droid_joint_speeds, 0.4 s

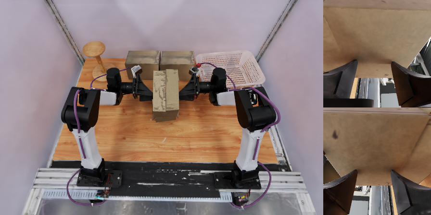R joints 12 119 62 51 -80 68, 360 -56 171, -3 100 -1, 28 -1 -96, 69. L joints -8 117 60 47 83 -65, 357 81 171, -2 -100 -1, -26 -1 97, 70. Camera -117 14 859, 51 2 -86, 2 -100 -2

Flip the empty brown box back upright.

[-0.01, 0.15, -0.13, 0.40, 0.05, 0.29, 0.19, -0.02, 0.24, 0.13, -0.24, 0.05, 0.19, 0.19]
